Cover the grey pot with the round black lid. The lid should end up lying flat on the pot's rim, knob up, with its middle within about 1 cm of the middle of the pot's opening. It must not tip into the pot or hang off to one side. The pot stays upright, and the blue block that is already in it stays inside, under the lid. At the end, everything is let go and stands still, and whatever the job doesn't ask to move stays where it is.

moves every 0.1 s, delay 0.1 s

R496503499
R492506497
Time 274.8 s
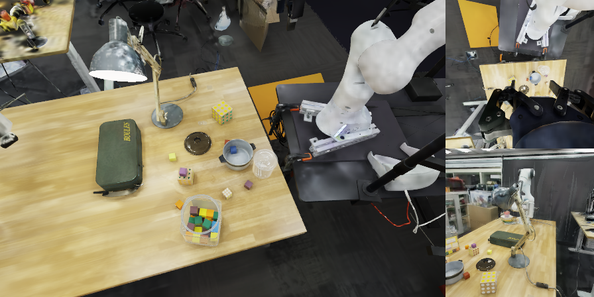C560 R548596412509600496518495402088e660541402

R479515493
R468524489500500501500
R453536483
R443546477500500501500
R435555474
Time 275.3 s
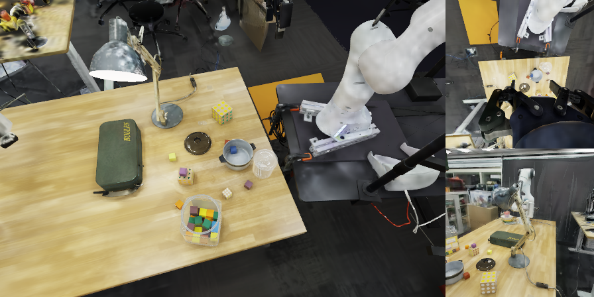C560 R539603410507600497519496402088e653538402

R432560473500501500500
R431563474500502500470
R431565474500502501470
R433566475500502501472
R433566476500502501483
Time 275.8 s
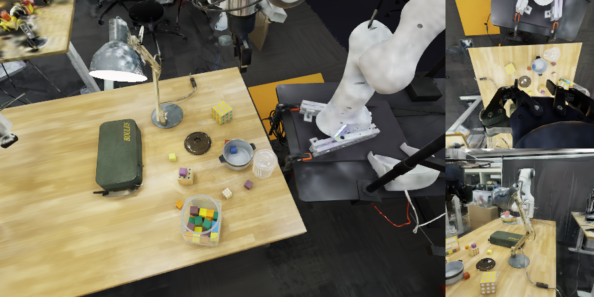C560 R513629400504600498520498402065e627531401

R435568477500501501493
R436570478
R439575479500502501500
R441578480
R446582482500502501500
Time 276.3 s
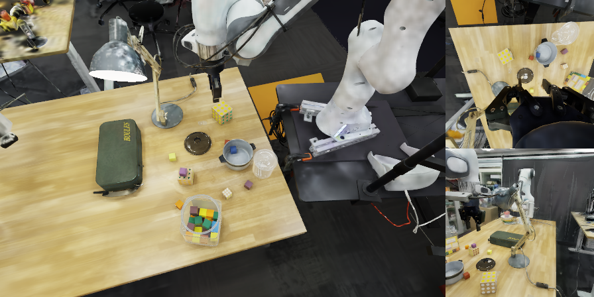C560 R495653394501600499520499402057e600533397

R450585483
R457586485
R462586487
R470577490
R475568492500501501500
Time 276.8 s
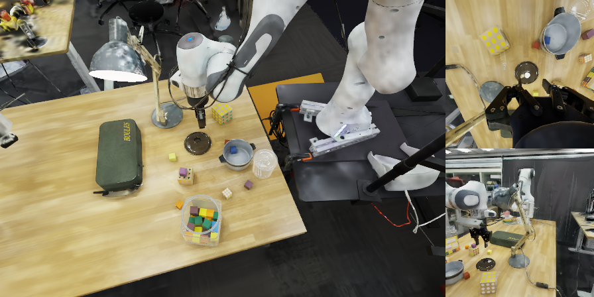C560 R481685389501600500520500402057e573544393

R481551494
R485537495
R489523495
R490513496
R492505496
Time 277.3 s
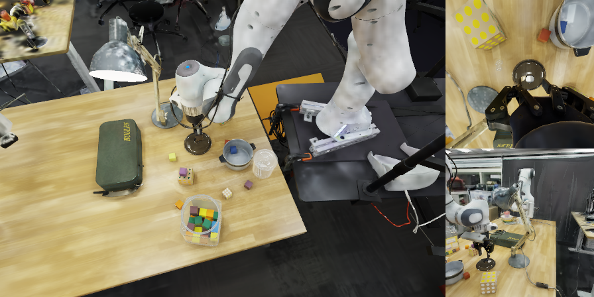C560 R478704388501600501520501402057e560555391

R493501496
R494500496
R495499496
R495500496
R496500497
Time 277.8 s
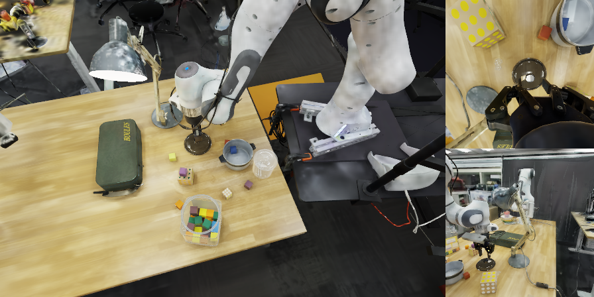C560 R477704388500600501520501402057e559556390

R497501498
hold
hold
hold
hold
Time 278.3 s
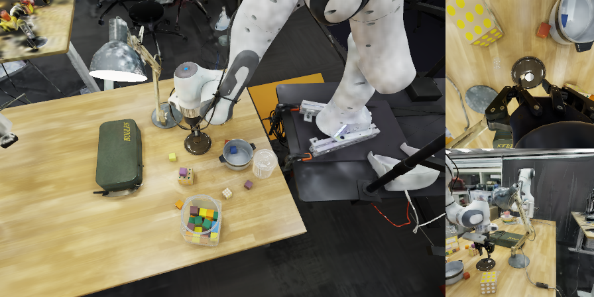C560 R476704387500600500519500402057e558557390

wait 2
R500503501
R500507501
R500515501
R499523501
R499525501
R498524500
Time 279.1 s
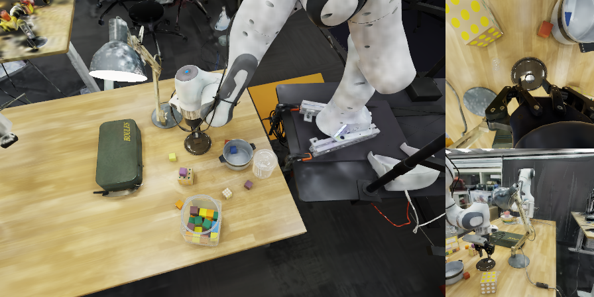C560 R476708387500600500519500402057e557559390

R498519500
R497513500
R497507501
R498503501
hold
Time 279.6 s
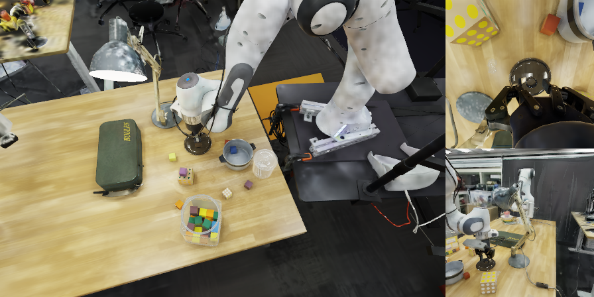C560 R476714387500600500519500402057e554563390

hold
hold
hold
R500500501499500500460
R500500501499500500460
R500500501500500500460
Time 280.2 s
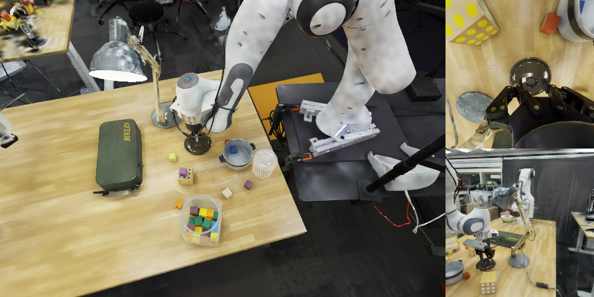C560 R476714387500600500518500402049e554563390

R500500501500499500460
R500500500500499500466
R500500500500500500469
R500500500500500500469
R500500500500500500469
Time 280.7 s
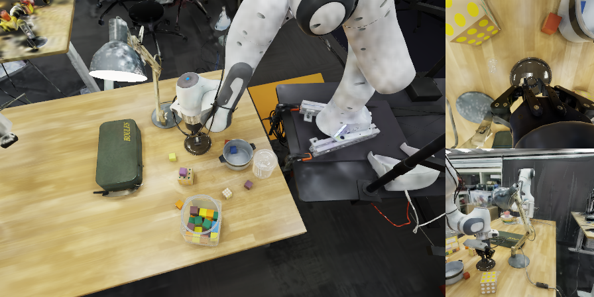C560 R476714387500600500519500402031e554563390

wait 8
R500495500
R500490500
R500475500
R501460500
R511443497
R523432494
R547435486
R568443479501500497490
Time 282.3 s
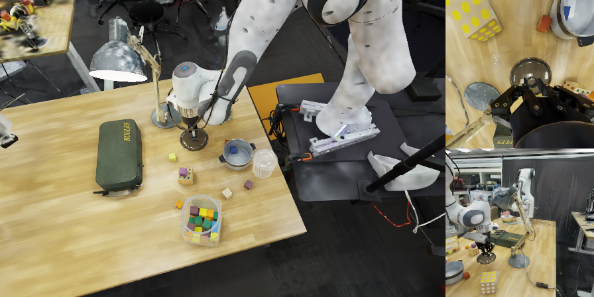C560 R474700386497600498519499402031e561555390

R586461472502501497490
R596475468502501497490
R595486470502501498490
R589492473
R574497480
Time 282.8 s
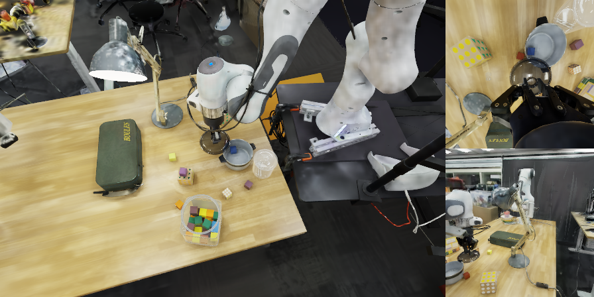C560 R499692375501600498520498402031e576543388

R561500485502502501490
R544503491502502501490
R532507495502502501490
R520508498
R513508500
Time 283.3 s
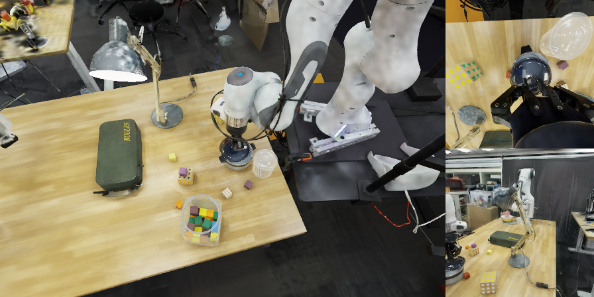C560 R517695369501600499520498402031e583539387

R508507500
R506507500
R506505499
R505503499
R505501499
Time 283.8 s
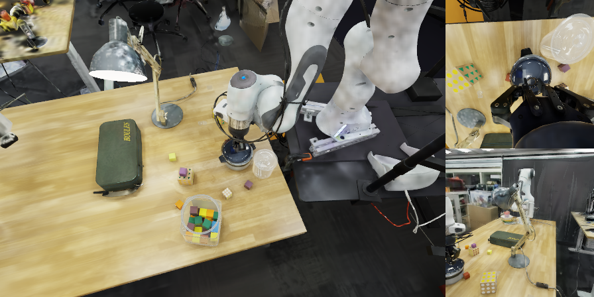C560 R518697369501600499520499402031e582540386

R505500499
R505500499
R505500499
R505500499
R504499500
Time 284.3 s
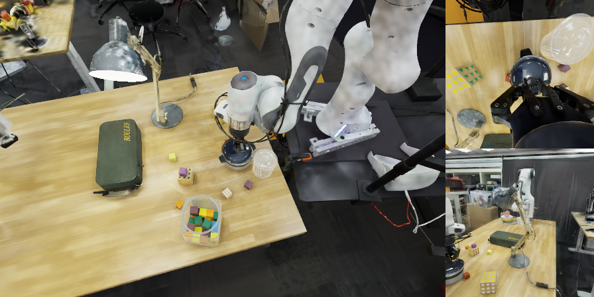C560 R518698369500600499519499402031e582540386

R502499501
R500498502
R500498503
R500498502
R500498501
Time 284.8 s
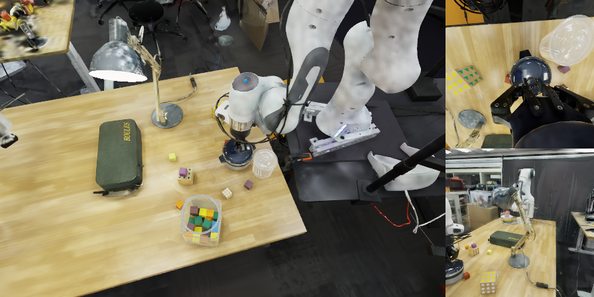C560 R519698369500600500519500402031e582540386

R500498500
R500498500
hold
hold
hold
hold
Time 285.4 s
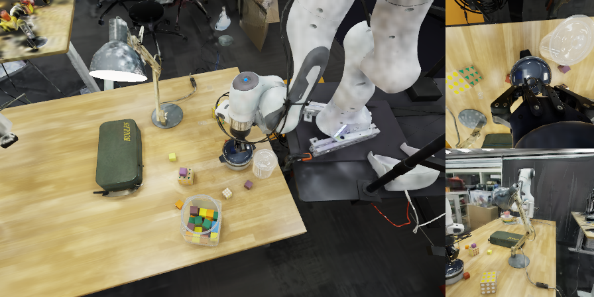C560 R519698369500600500519500402031e582540386

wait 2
R500502499
R499503498
R499504498
R499505498
R499506499
R499506499
R499506499
R498506499
R498506499
R498506499
R498505499500500500540
R497503499500500500540
R497501498500500500540
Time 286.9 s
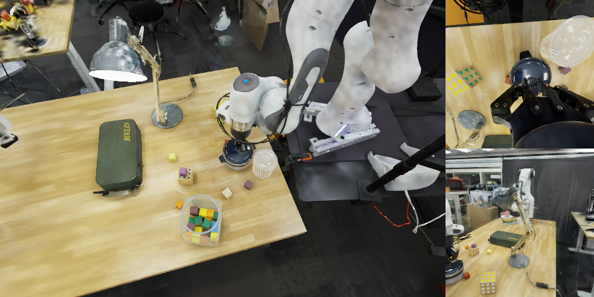C560 R519699369500600500519500402035e581540386

R497499498500500500540
R498495499500500500539
R499491499500500500529
R501480500500500500520
R502468501500500499511
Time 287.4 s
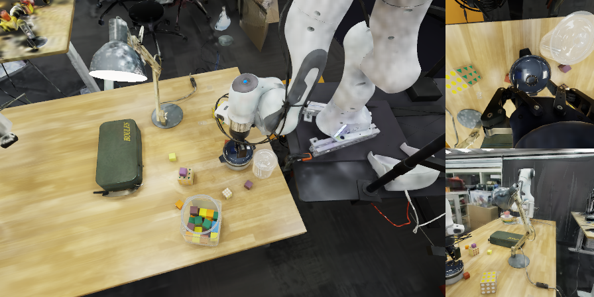C560 R517698368499600500519500402086e583539386

R504452501
R505439502
R507437503
R509440504
R510454504
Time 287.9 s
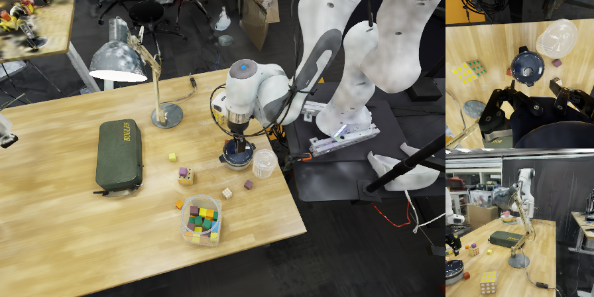C560 R516684367499600499520499402088e592535389

R512467505
R512481505
R512490505
R512495505
R512496505
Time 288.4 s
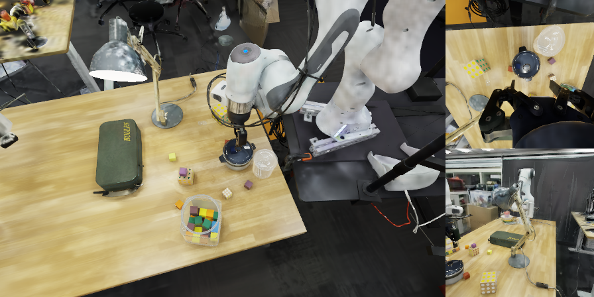C560 R516675367499600499520499402088e601532392

R511496505
R509495504
R506495502
R504497501
R502498500
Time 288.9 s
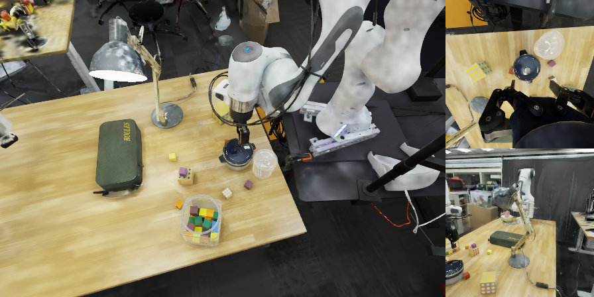C560 R518674369500600500519500402088e603532393

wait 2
R498502500
R498502500
R498502500
R498502500
R498502500
R498502500
R498502500
R498502500
R498501499
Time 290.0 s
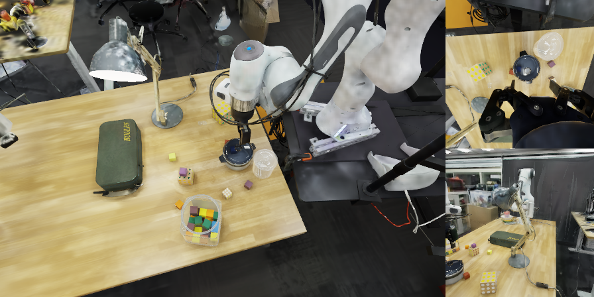C560 R519674369501600500519500402088e604531393

R498501499
R497500499
R497500499
R498500499
hold
hold
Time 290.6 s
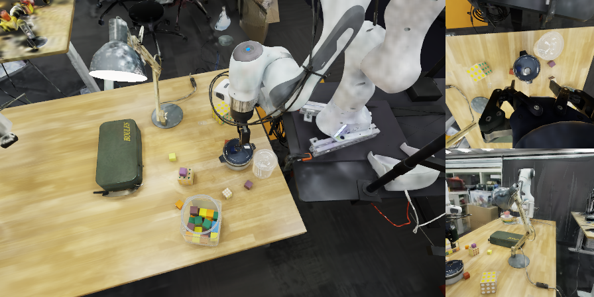C560 R519674369501600500519500402088e603532393

hold
hold
hold
hold
hold
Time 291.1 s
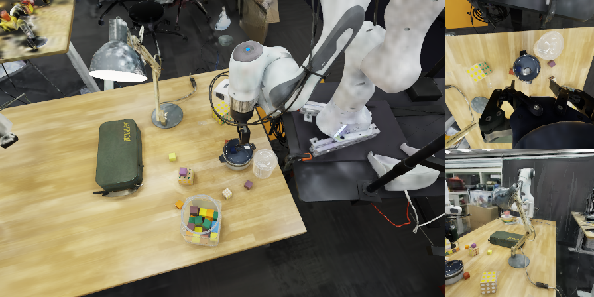C560 R518674369501600500519500402088e603532393

hold
hold
hold
hold
hold
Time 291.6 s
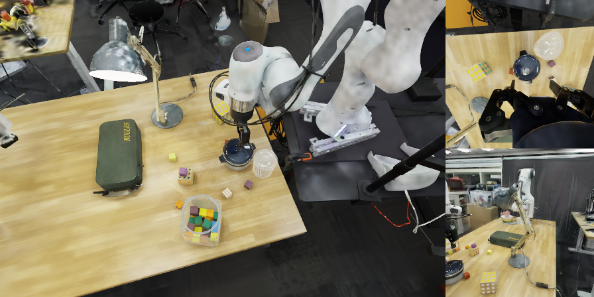C560 R518674369501600500519500402088e603532393

hold
hold
hold
hold
hold
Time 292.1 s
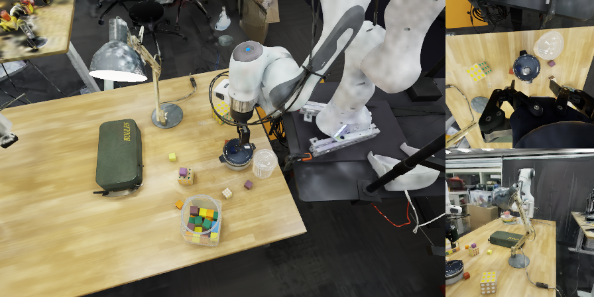C560 R518674369500600500519500402088e603532393

done
